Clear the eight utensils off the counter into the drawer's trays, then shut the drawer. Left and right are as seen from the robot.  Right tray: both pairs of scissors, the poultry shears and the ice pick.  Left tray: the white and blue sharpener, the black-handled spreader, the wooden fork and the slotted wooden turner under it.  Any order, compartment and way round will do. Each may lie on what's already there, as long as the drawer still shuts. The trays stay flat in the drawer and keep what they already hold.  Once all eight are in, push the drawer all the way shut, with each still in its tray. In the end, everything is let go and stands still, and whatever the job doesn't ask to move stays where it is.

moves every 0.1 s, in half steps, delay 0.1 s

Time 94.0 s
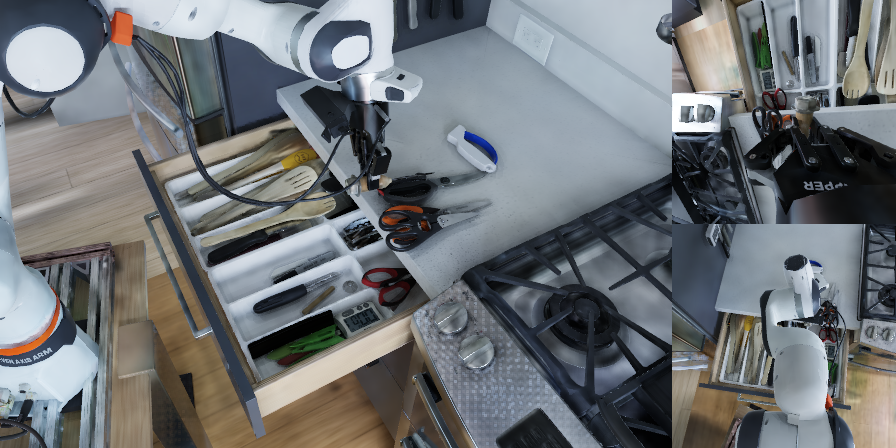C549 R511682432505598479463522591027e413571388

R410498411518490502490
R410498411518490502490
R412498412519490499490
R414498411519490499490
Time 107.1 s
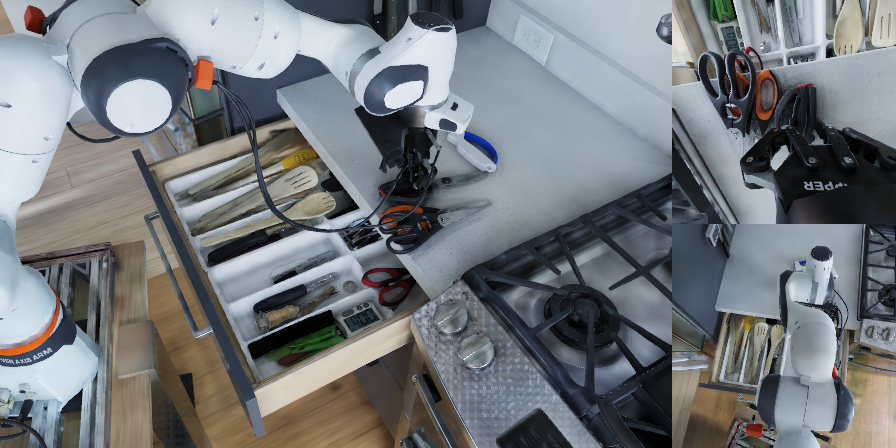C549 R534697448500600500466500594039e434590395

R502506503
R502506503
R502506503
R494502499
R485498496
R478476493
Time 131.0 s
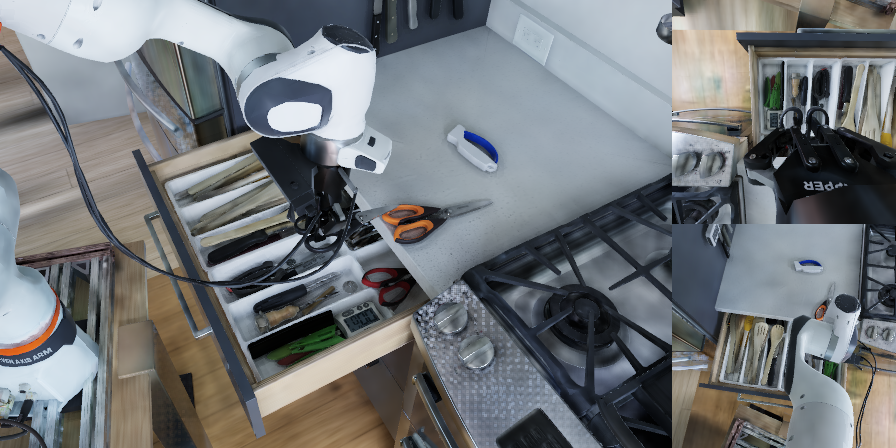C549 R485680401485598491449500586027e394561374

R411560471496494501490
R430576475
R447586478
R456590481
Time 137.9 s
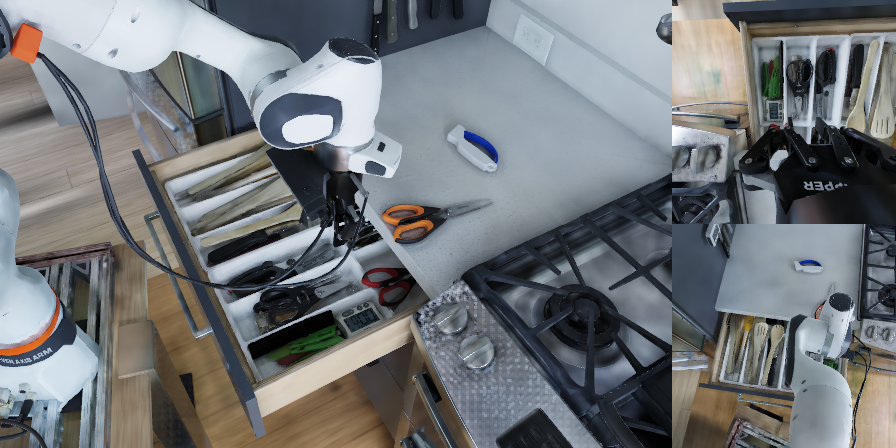C549 R499685408492600494454501589044e403564377

R600490546502514496500
R603500549504514495500
R603506549504516495500
R600514549504514495500
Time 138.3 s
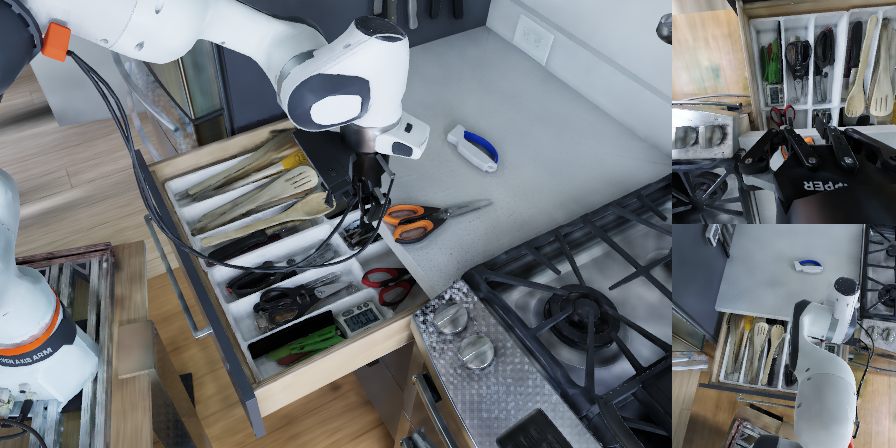C549 R511680414496600497458501591044e409567379

R592518544502514496500
R580522540502512499500
R559524530500510500500
R552522528500508500500
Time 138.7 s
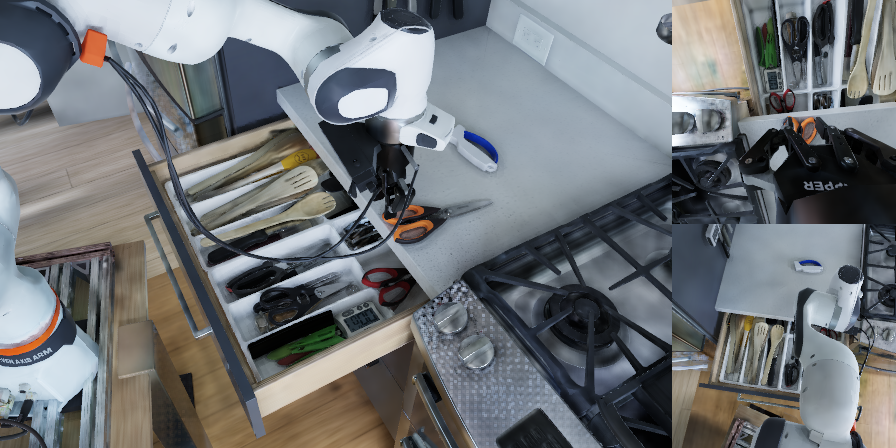C549 R520680418498600499462500593044e416570380

R545522525500508500500
R543520524500508500500
R540520524500508500500
R537520523500508500500
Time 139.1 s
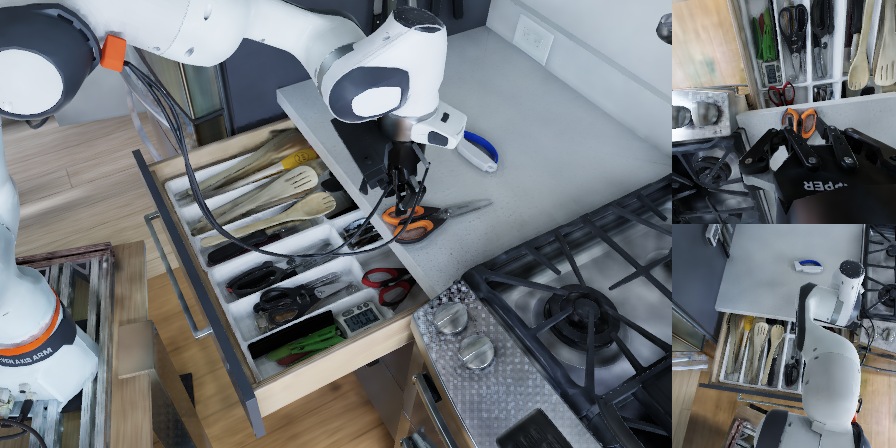C549 R524680420499600500464500593044e419572381

R536522522500506500500
R535522520500506500500
R532522519500506500500
R527522516500506500500
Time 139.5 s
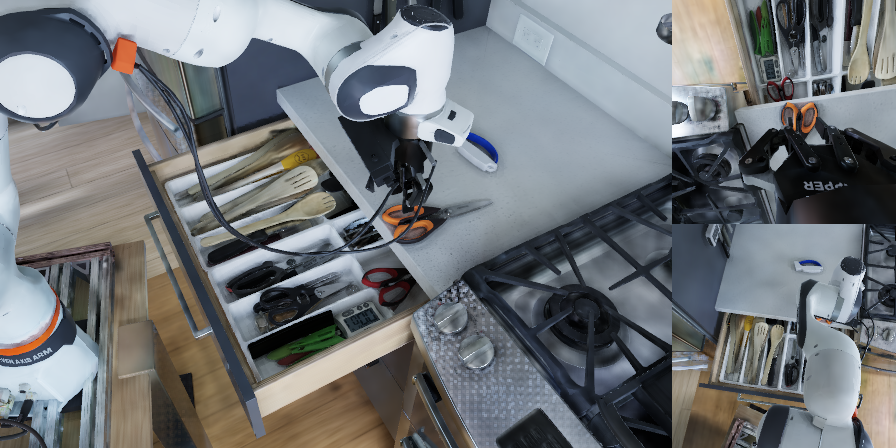C549 R527680421500600501465499594044e421574382

R522522514
R518522512
R517522511
R515520512
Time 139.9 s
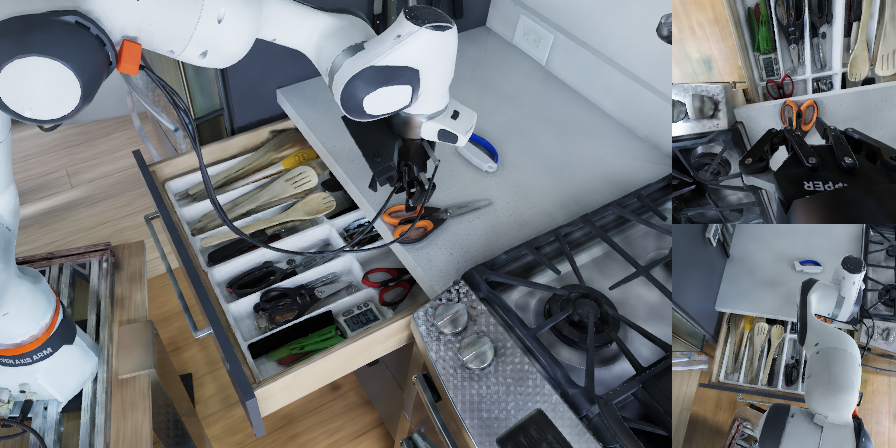C549 R528680422500600501466499594044e422575382

R514520510
R511516505
R507508500
R505500497
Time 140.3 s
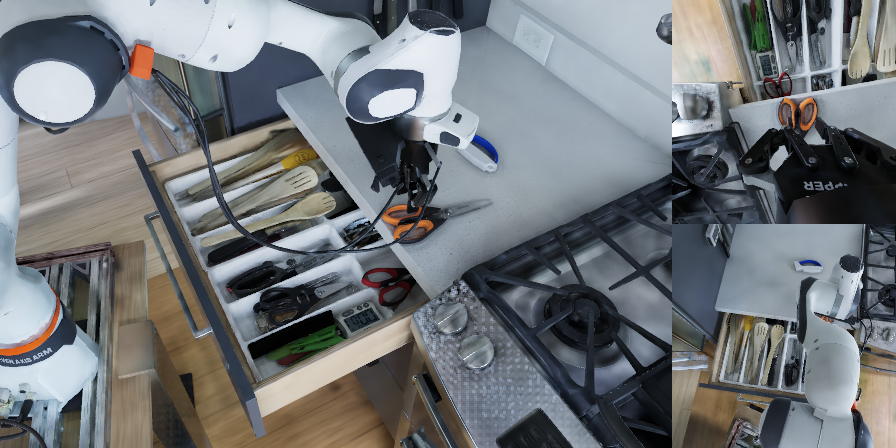C549 R530683424499600501467499595044e424576383

R502494496
R499494496
R496496498
R493498497
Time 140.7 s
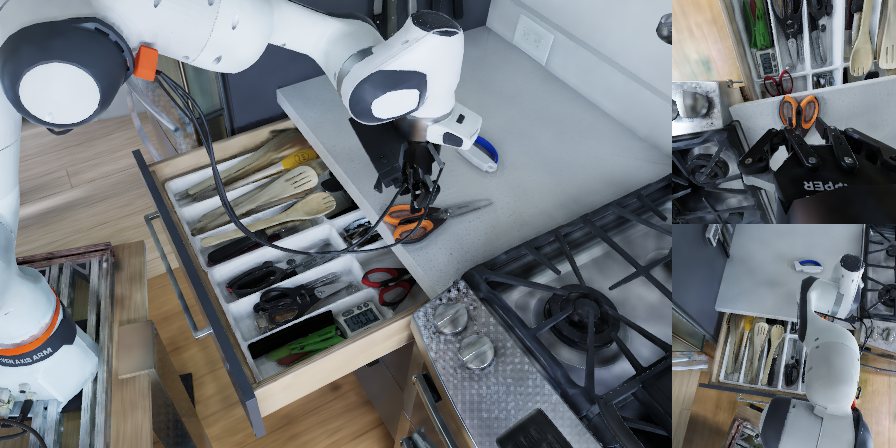C549 R531683424500600501468499595044e425577384

R493498497
R493498497
R495498496
R495498496
R495498496
R497522495497502499500
R496548493497506499500
R496566493
R502578496
R509572499
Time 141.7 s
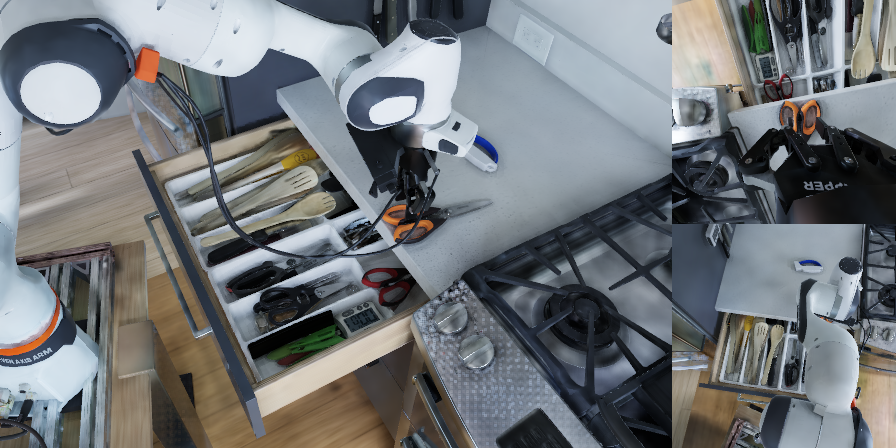C549 R528688423498600500470499595044e425578384

R513562501
R514548503
R514536503
R514526503
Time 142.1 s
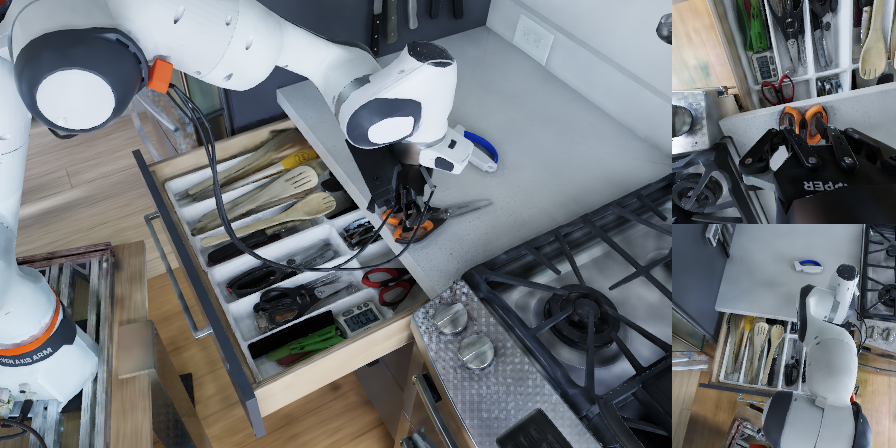C549 R528695423497600500470499595044e427579385

R514518503
R513514501
R513514501
R513514501501500494460
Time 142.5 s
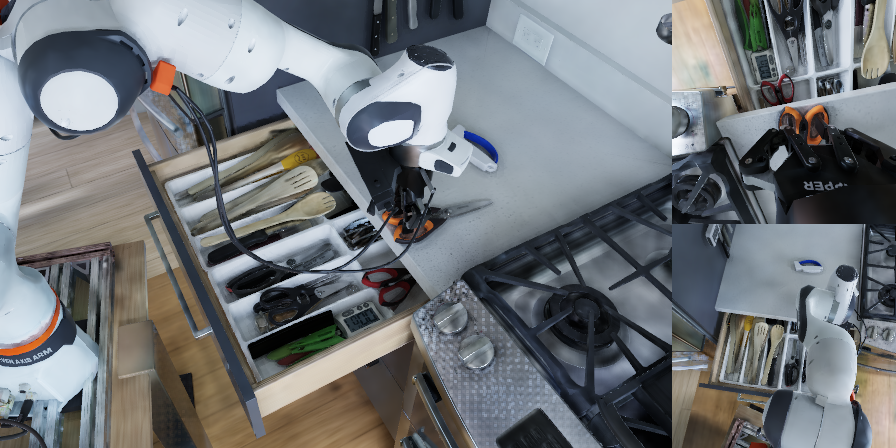C549 R528696423497600500470499595044e428580385

R513514501501500494460
R510512501499500496460
R506510501499500498468
R503510501500500500470
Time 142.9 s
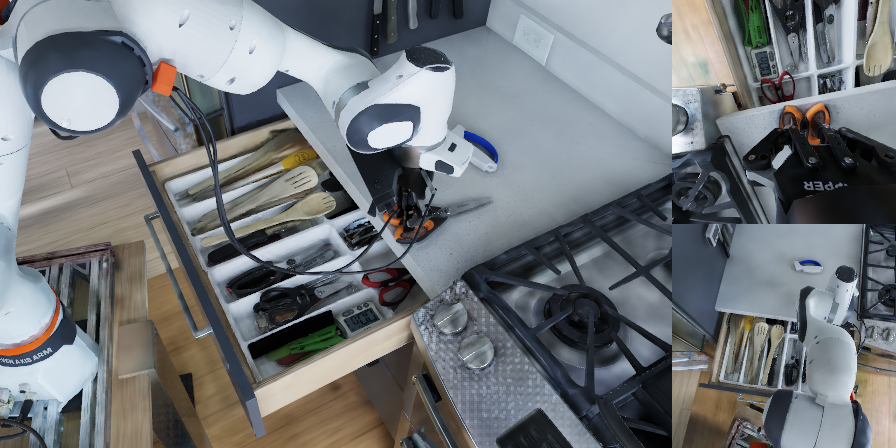C549 R530696423500600500470500595031e428580385

R503510501500500500470
R500510500500500500470
R500510500
R500510500
R500510500
R500510500
R500502500
R500494500
R497476499
R495458496
R478424488
R461390478
R460394479
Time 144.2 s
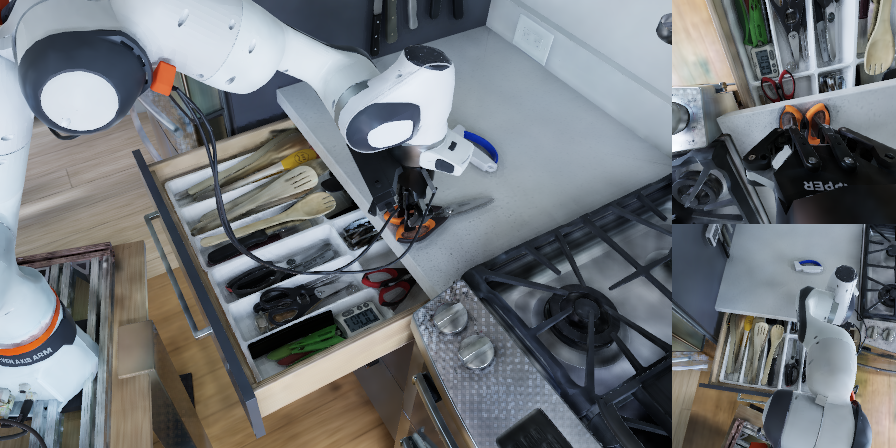C549 R530694423501600500470500595031e427579384

R461410481
R464436486
R469460487
R473470489
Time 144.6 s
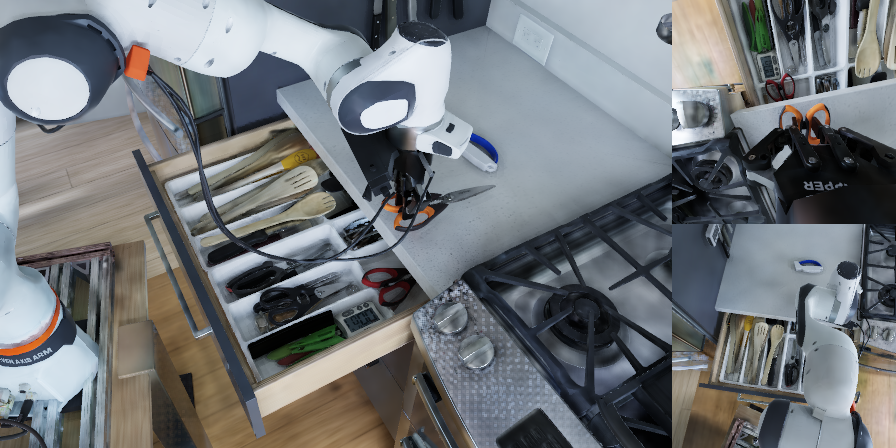C549 R528686421502600500470501595031e422575383

R477472491
R481470493
R488472496
R491482501
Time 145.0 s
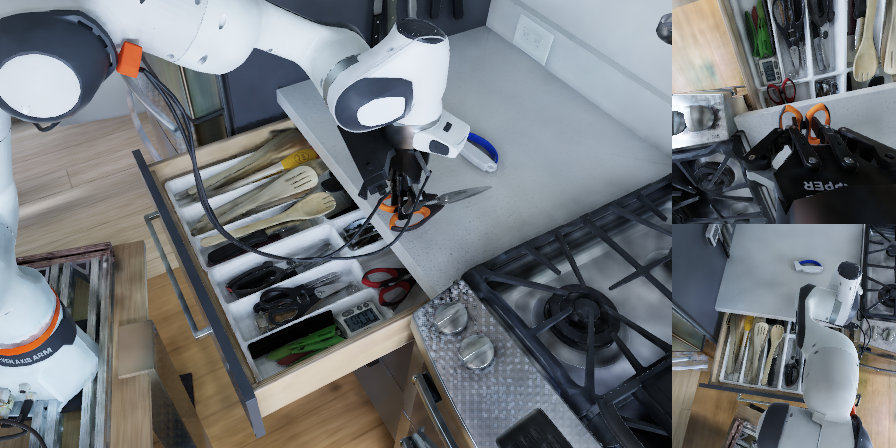C549 R526683420500600499471501596031e421574382

R495494503
R499504506
R501508504
R503508505
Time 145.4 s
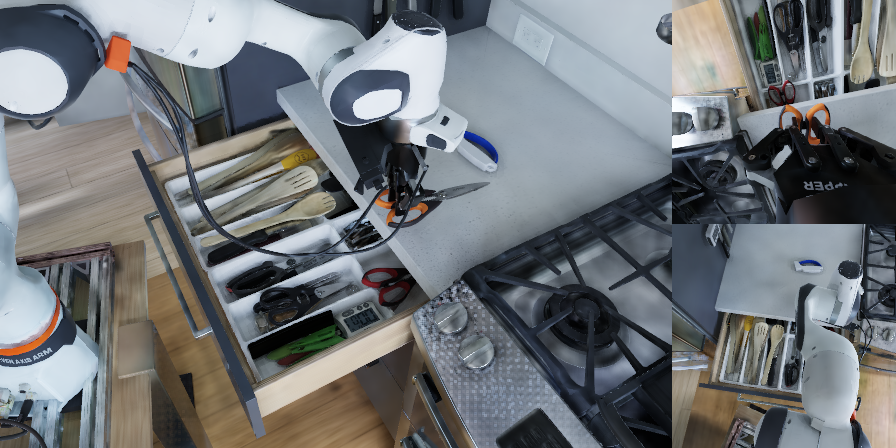C549 R524682420500600499470501595031e419573382

R507506503
R508504504
R508504504
R508504504
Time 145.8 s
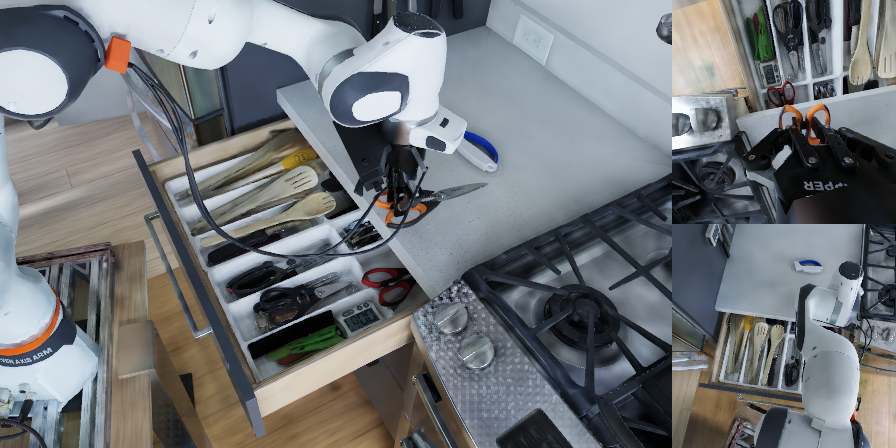C549 R524682420499600500470500595031e419573382

R508504504
R509504503
R509502503
R509500503
R508498502
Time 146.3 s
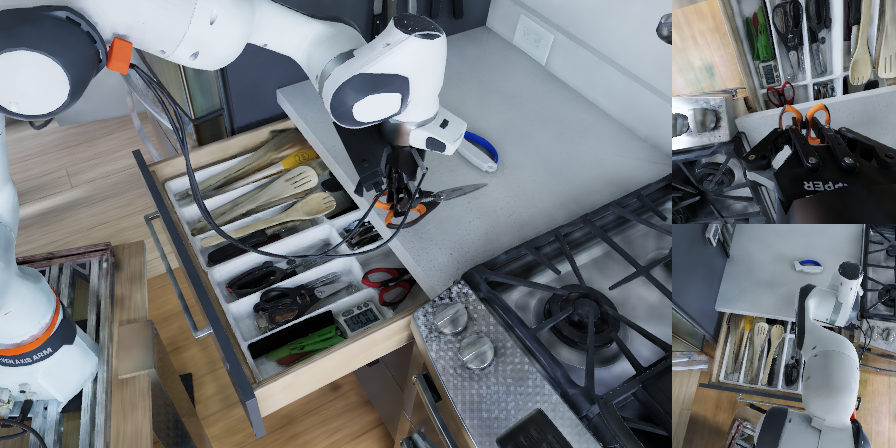C549 R524683420499600500470500595031e420573382

R506498501
R503498501
R502500499
hold
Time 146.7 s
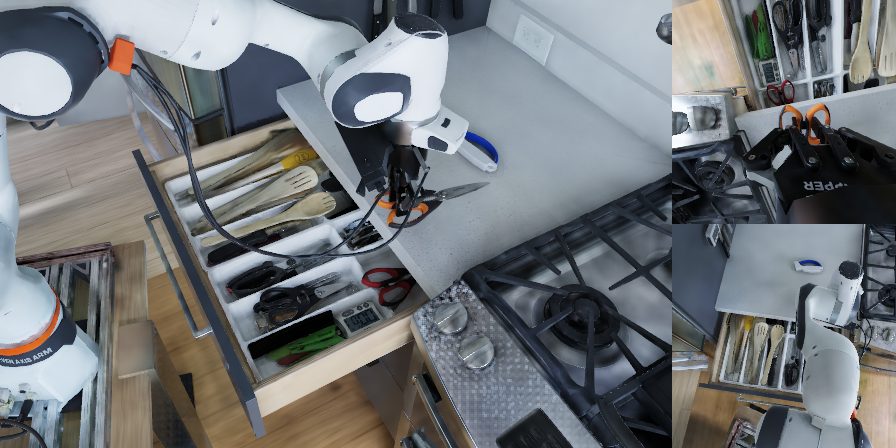C549 R525683420500600500470500595031e419573382

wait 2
R473498499499498503490
R446496498
R417494495499496506490
R391490491497494507490
R377484488496494505490
R370480486496494505490
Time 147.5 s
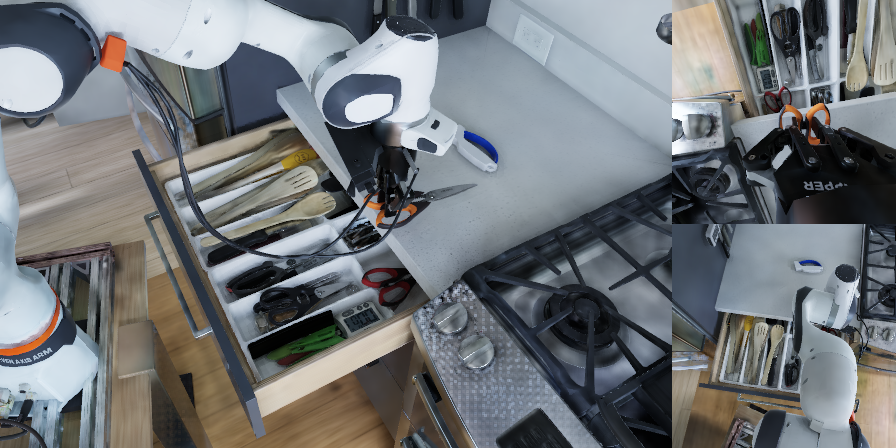C549 R517684421497600499468500595031e416571381

R366480483498494504490
R366480483498494504490
R368482482498494504490
R370484481498494504490
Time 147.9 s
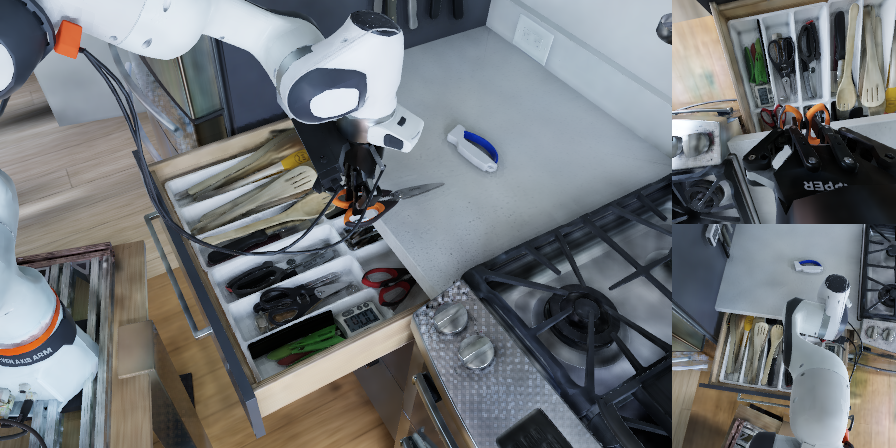C549 R502682421493600498465499594031e406566379

R370484481498494504490
R370484481498494504490
R370484481498494504490
R370484481496494505490
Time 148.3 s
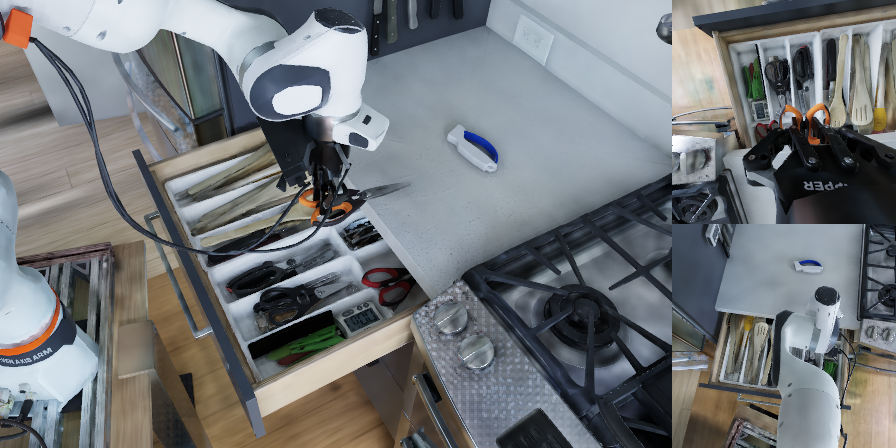C549 R488681420491600497462499593031e396562377

R370490478496494505490
R370496478496494505490
R375512475496496505490
R381526473496496505490
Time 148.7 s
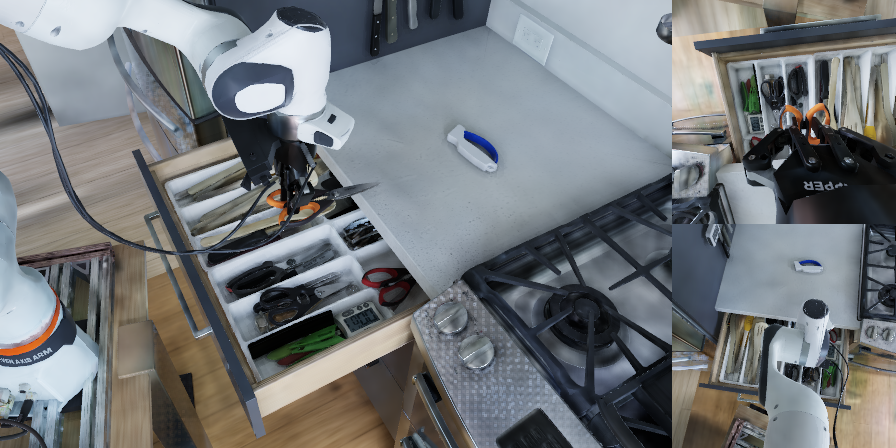C549 R473682420488599496459499591031e387560375

R399548471
R416564472
R435578474
R446586476
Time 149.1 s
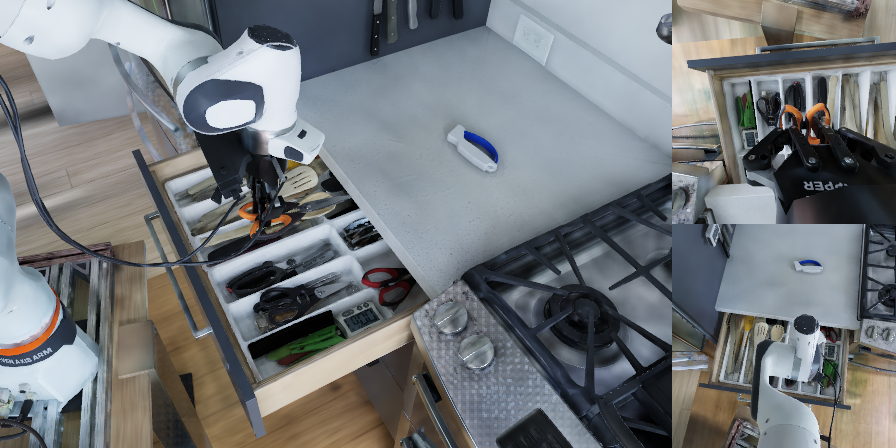C549 R462690417486599494458499591031e383559374

R454590478
R459594482
R464594486
R471592488
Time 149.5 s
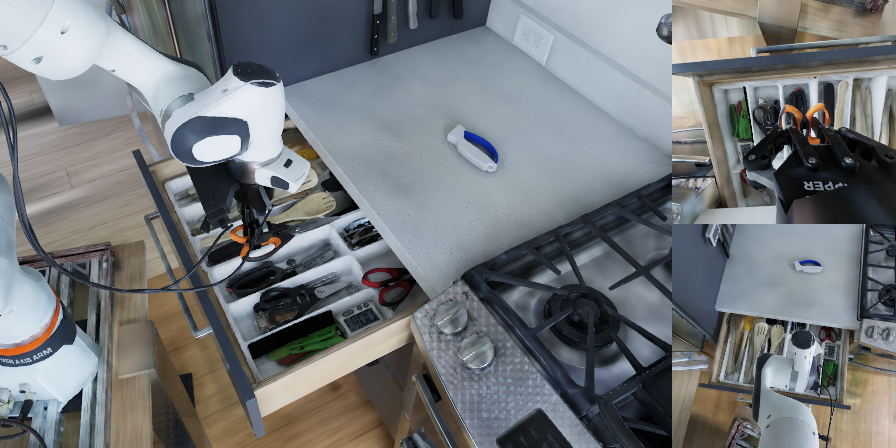C549 R457703414487599495458499591031e386560376

R478566493
R482560495
R487552494
R488548493
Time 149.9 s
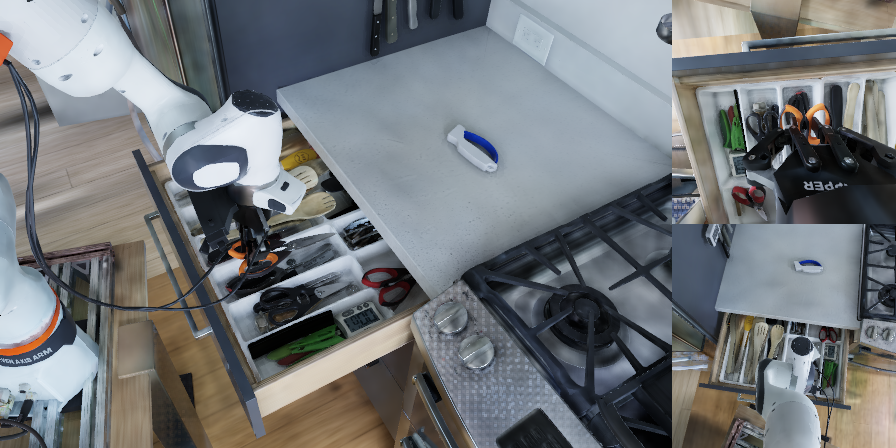C549 R456712414487599496458498591031e394562378

R488536493
R487532492
R489528491
R492524491
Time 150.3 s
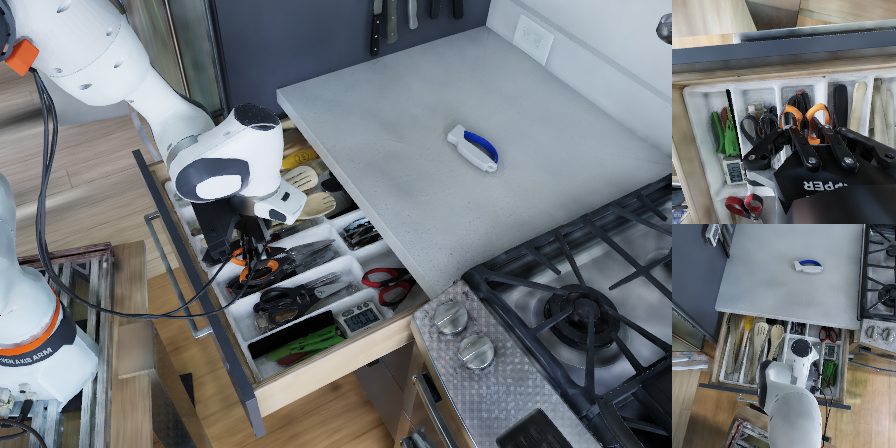C549 R456718414486599496458498591031e399563380

R492524491
R492524491
R492522491
R492522491
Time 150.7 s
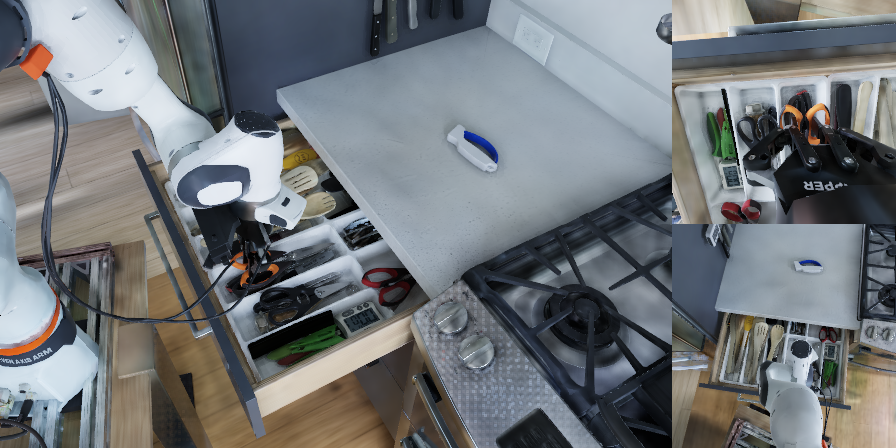C549 R455721414486599496458498591031e401564381

R493516490
R493510490
R493506490
R493502490
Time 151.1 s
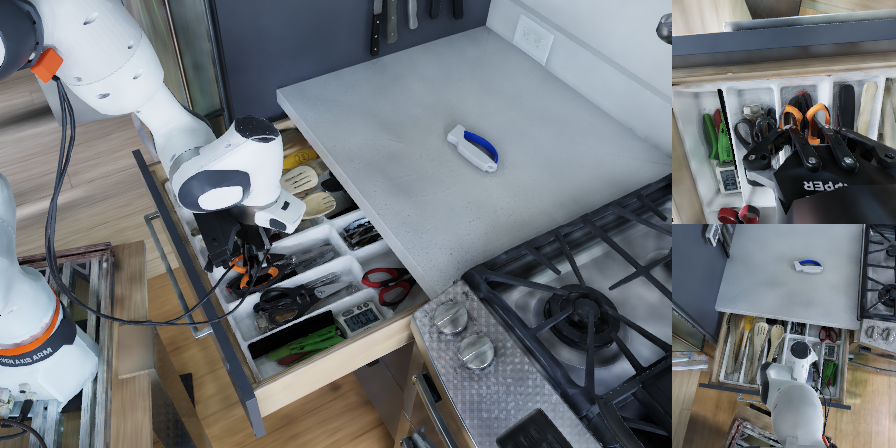C549 R455722414486599496458498591031e403565382

R493502490
R493502490
R494502492
R493502493
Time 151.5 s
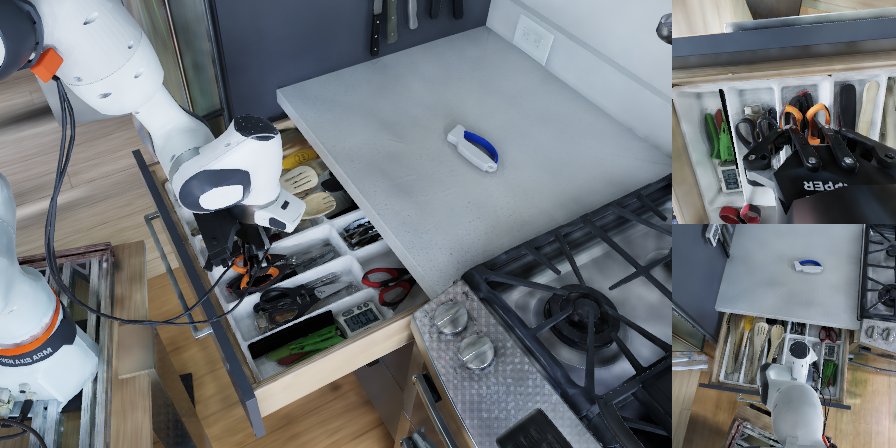C549 R455722414487599495458499591031e403565382

R493502493
R493502493
R493502493
R493502493
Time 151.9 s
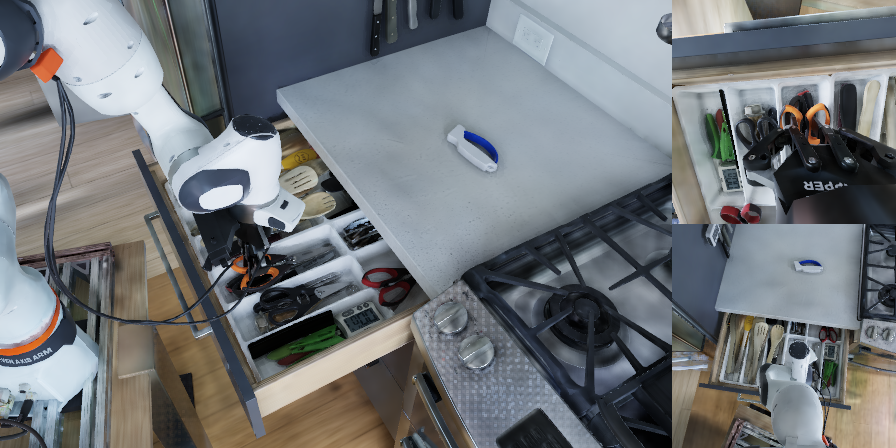C549 R455723414488599495458500591031e403565382

R493502493
R493502493498500501514
R493502493498500501508
R493502493498500501508
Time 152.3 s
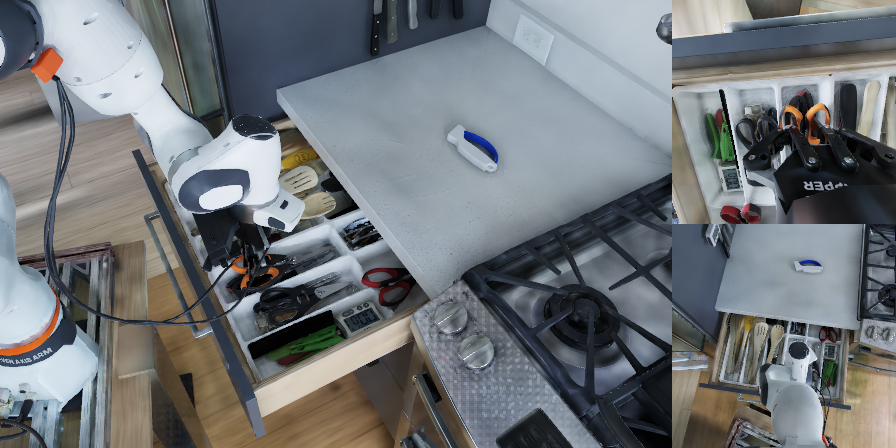C549 R455723414487599494458500591037e403565382

R496500498
R504496507
R507494510
R507494510
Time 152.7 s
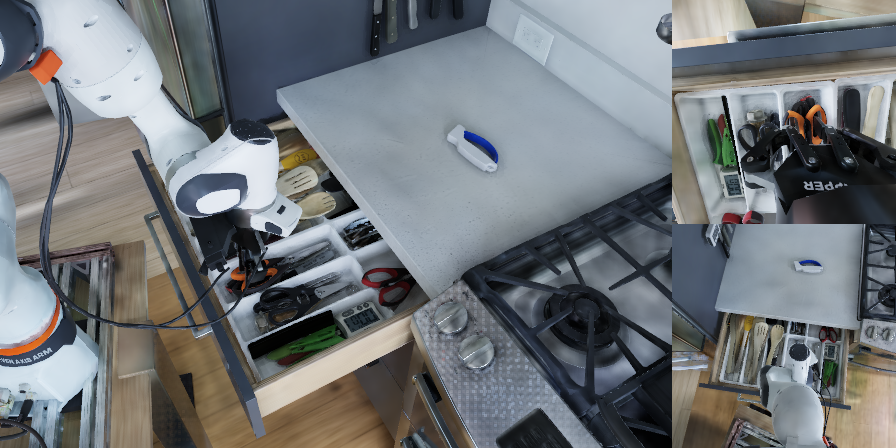C549 R454724412487599494459500591038e403565382

R507494507
R507494507
R505494504
R502496503
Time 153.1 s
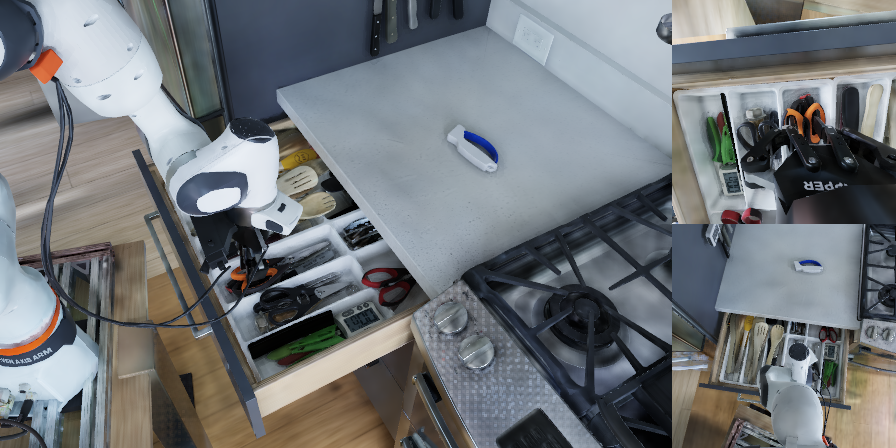C549 R455723413487599494458500591038e403565382

R501476502
R502454503
R514424507500494500505
R523400513502488499505
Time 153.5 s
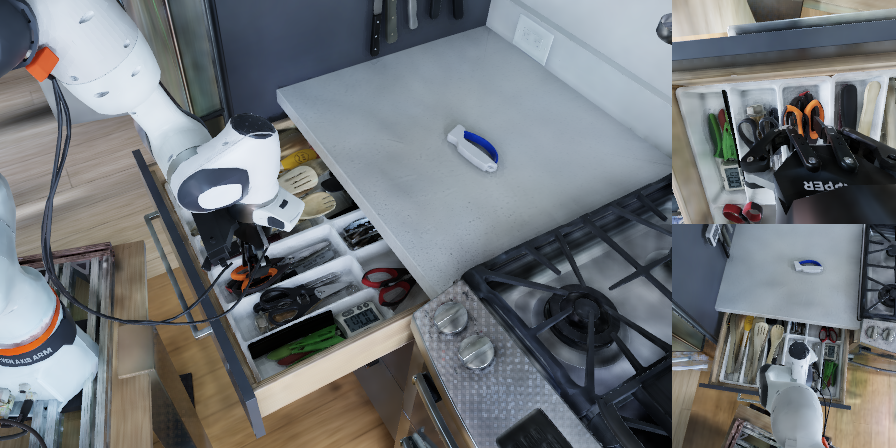C549 R456720414488599494458501591040e400564381

R539400522502474496500
R549412527504460495500
R556428530501452494500
R560442532501450494500
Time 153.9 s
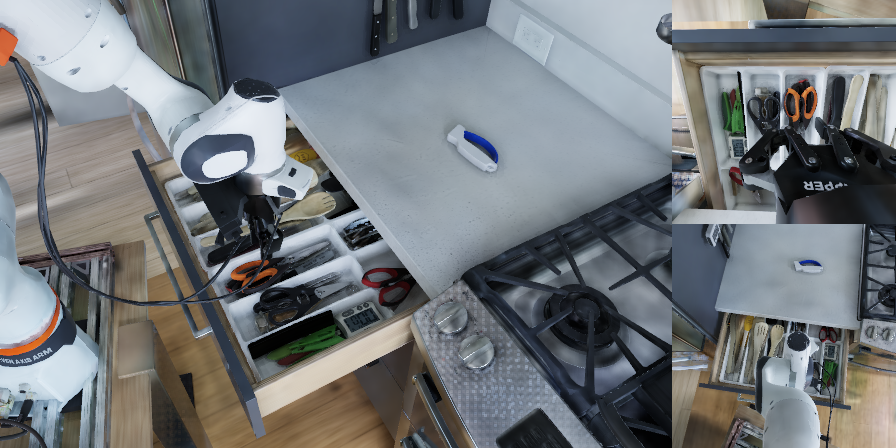C549 R464706418494600494446502584043e393561378

R563448533499448496500
R565450533499448496500
R568450534499448496500
R569452535499448496500
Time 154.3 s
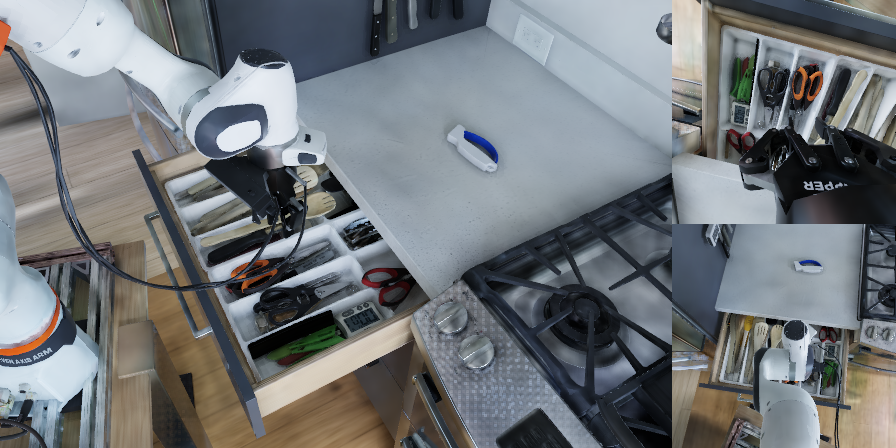C549 R474697423502600494428506569043e391561378

R570454537499446498500
R570456537499446498500
R574464539498446497500
R578470542498446497500
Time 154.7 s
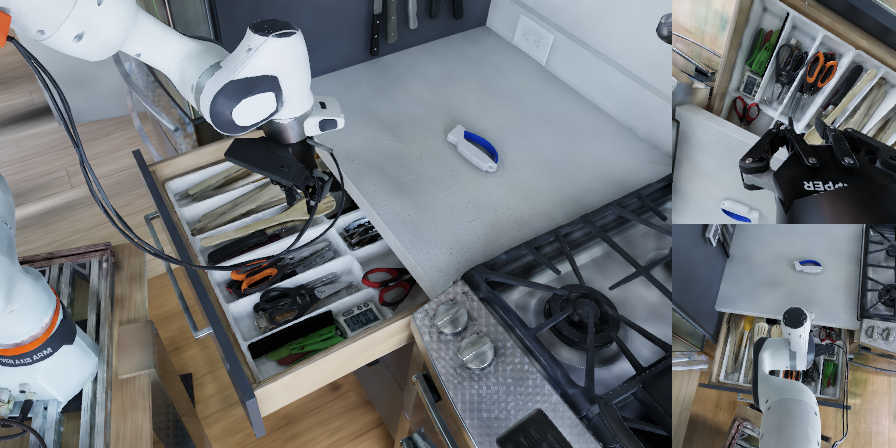C549 R484687429508600495414510549043e392561378

R582478544498448497500
R583486545499448498500
R589494547499452498500
R592500547497456499500
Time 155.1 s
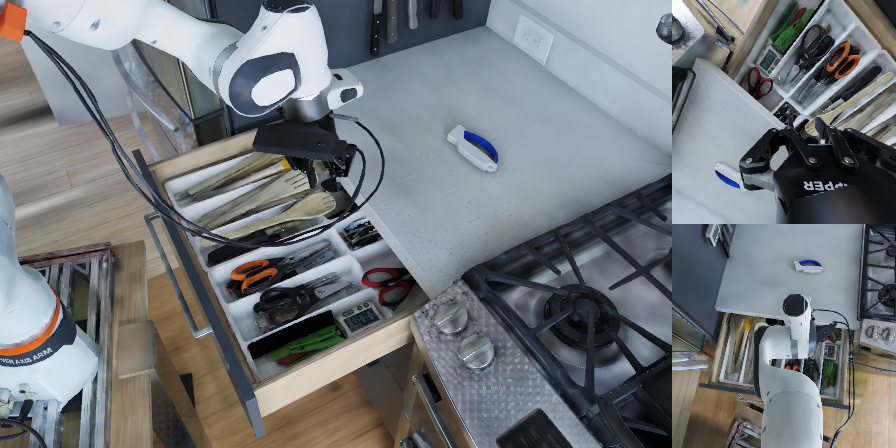C549 R495681435515599498405515528043e397563380

R596508547497460499500
R599516547498462501500
R600520549498462501500
R602524548498462501500
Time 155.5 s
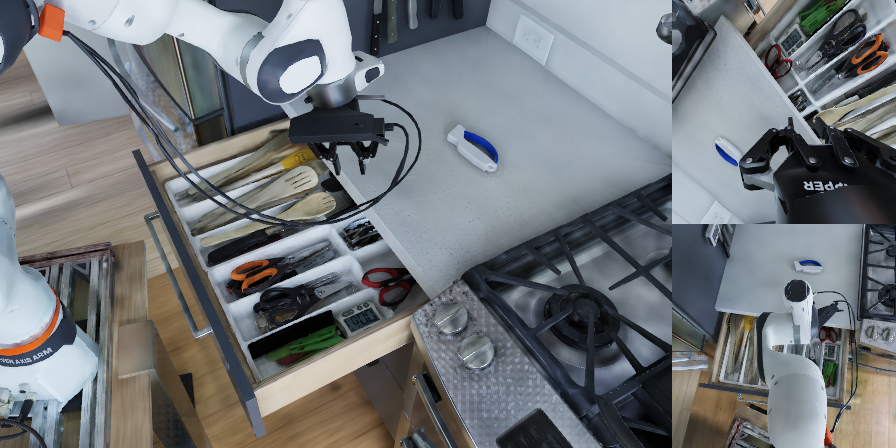C549 R508679442518598501402518511043e405566383

R603524547497462499500
R602524548499462498500
R602524548499462498500
R601524550500462500500
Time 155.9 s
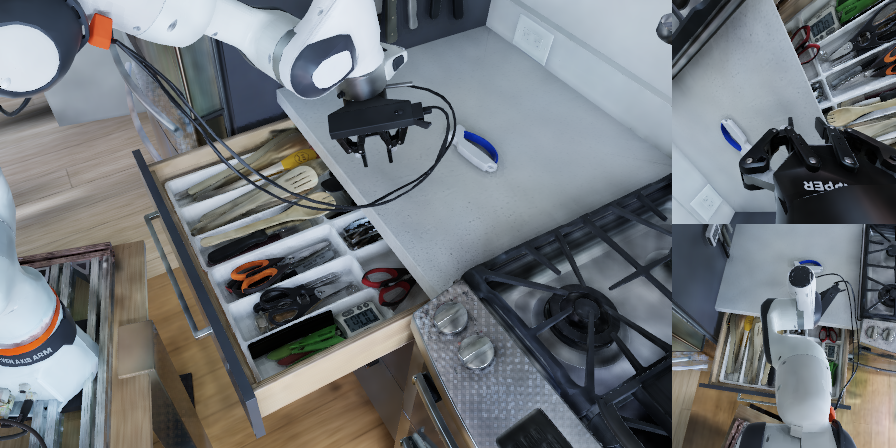C549 R521679449521598504403522494043e414571386

R603524549500462500500
R603526549500462500500
R604526551499462498500
R604528551499462498500
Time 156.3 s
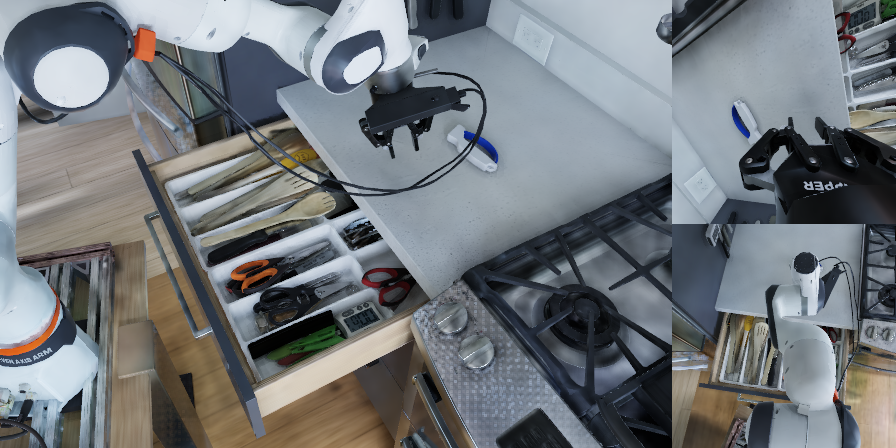C549 R534679455524597507406525478043e423578389

R602528552500462500500
R604528551500460500500
R600528549502462499500
R592528544502466499500
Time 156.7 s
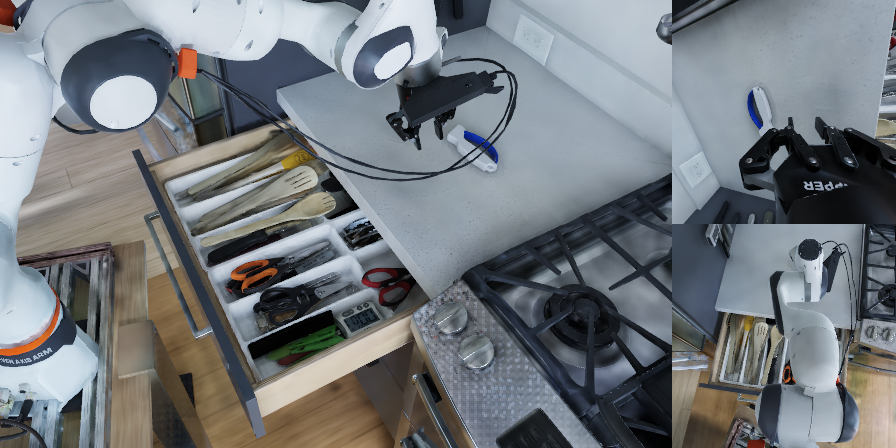C549 R546679462525596511411527462043e432587392

R580530538502472499500
R558528526501480502500
R548528521501482502500
R541526518501484502500
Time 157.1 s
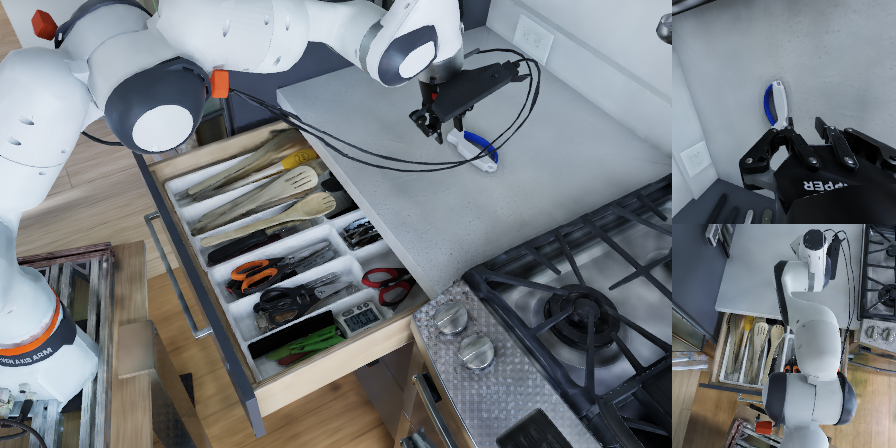C549 R555679467526596513416529454043e438595394

R538526518501484502500
R534526516499484503500
R531528513501486504500
R528528513501486504500
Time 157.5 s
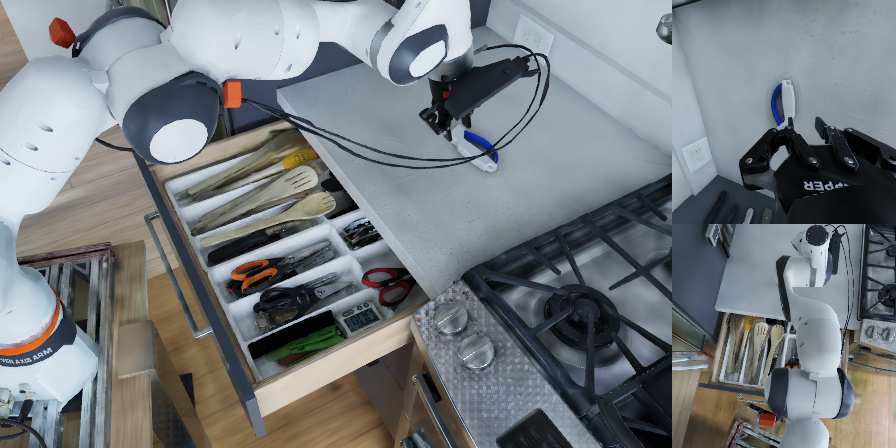C549 R559679468526596515419530450043e441600395

R526528514501488502500
R524528515501488502500
R519528511499488503500
R513528508499490503500
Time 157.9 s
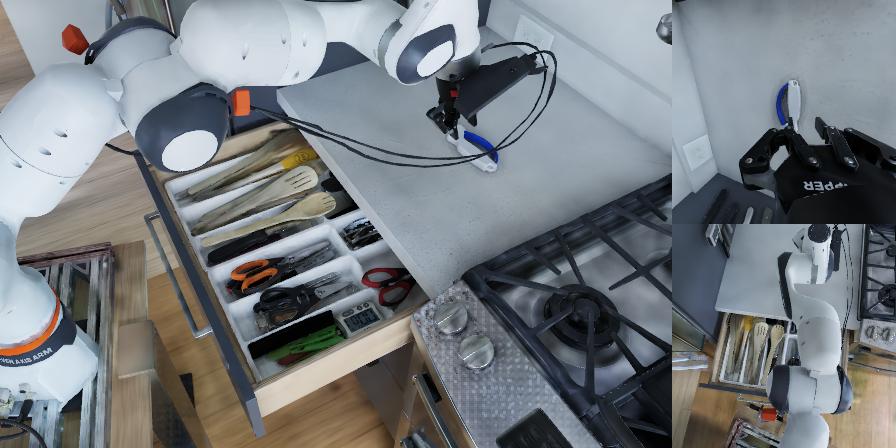C549 R561679470526595516420530448043e443604396

R509528506499492503500
R506528506501494504500
R504528502501494504500
R504526502501494504500
